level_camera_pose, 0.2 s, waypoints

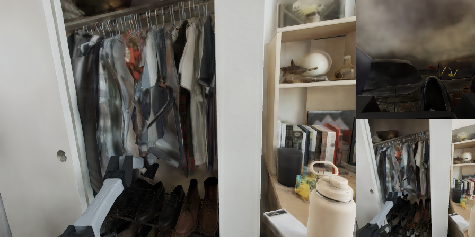R -219 572 1042, 15 61 78, 90 23 -36, 39. Camera 492, -1 18 98, 100 6 0
R445643511515561578590523464039

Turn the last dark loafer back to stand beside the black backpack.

R445639510514563577590524463040
